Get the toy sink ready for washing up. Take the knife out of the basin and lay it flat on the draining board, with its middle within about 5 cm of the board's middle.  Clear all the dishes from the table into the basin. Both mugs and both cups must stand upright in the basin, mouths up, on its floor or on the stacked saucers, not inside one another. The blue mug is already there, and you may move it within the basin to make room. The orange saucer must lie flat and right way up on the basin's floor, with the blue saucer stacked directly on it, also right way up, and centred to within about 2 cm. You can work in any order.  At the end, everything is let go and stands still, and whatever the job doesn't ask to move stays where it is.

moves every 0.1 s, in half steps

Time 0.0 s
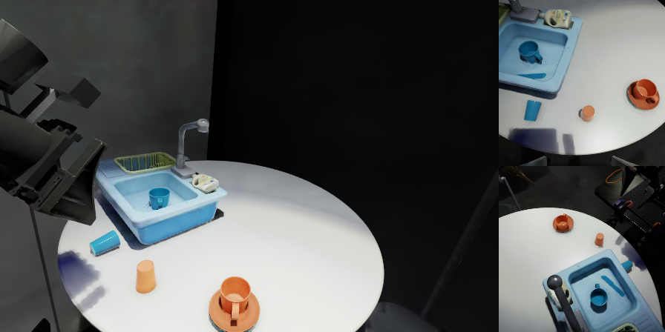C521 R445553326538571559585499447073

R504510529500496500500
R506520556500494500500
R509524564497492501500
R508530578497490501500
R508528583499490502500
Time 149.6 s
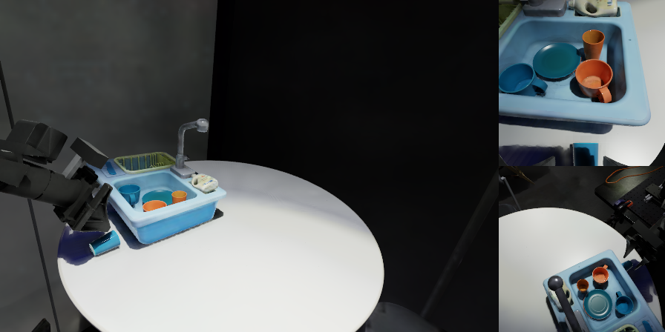C521 R430587365547561564578506437054

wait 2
R500506500
R502512501
R504526501496500500500
R507542503493500502500
R509554506489500500500
R509566506487500501500
R507566505487498501500
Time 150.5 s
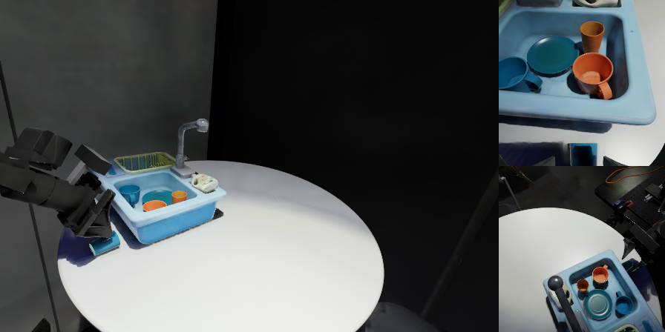C521 R430592364547563562577504437054

R506552507489498500500
R507540509493498502500
R506536511
R506536511
R504534512496498500500
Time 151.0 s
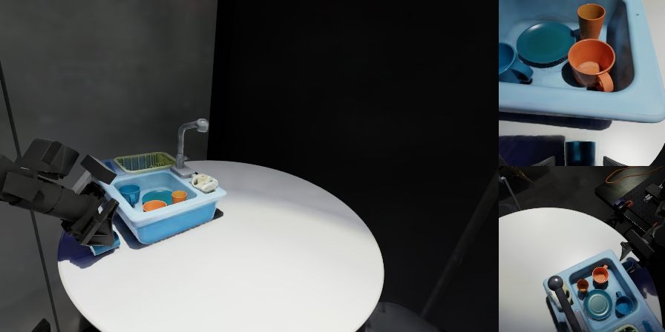C521 R431597364547565560577503437054

R502534512496496500500
R503534510493496502500
R503528510496498500500
R503524510
R502518512
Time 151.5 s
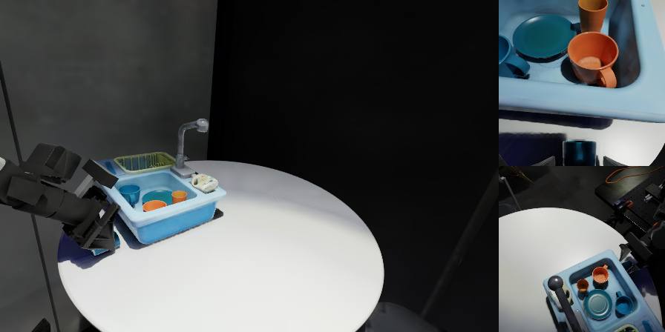C521 R432599364546566559578502437054

R502516512
R503518510
R503518510
R503514508
R502504507
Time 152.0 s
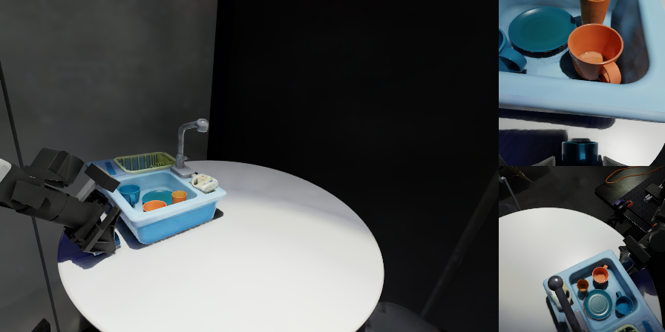C521 R432602365546567558578501437054

R502496507
R502494507
R501498503
hold
hold
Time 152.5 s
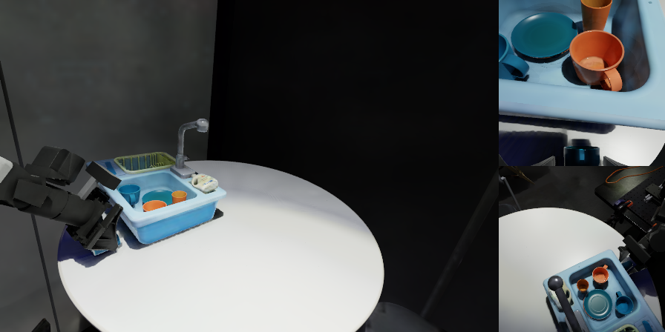C521 R432601366546566559578501437054

R499502497
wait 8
R499502497497500501460
R499502497497500501460
R500490500502500501460
R501476503504500500464
